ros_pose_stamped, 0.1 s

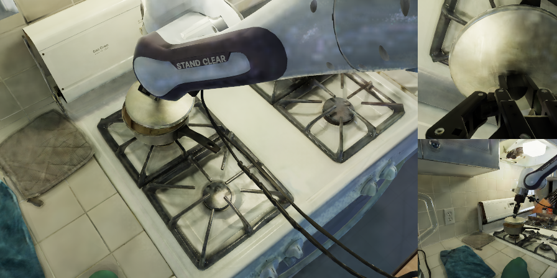R 722 103 137, 24 9 -97, -44 90 -3, 26. Camera 227 333 763, 43 -33 -84, -60 -80 0
pose: {position: {x: 0.7221, y: 0.1026, z: 0.1365}, orientation: {x: -0.223, y: 0.966, z: 0.016, w: 0.128}}
gripper: {position: 0.0261}

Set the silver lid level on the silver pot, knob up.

pose: {position: {x: 0.7300, y: 0.1070, z: 0.1348}, orientation: {x: -0.234, y: 0.964, z: 0.033, w: 0.125}}
gripper: {position: 0.0001}
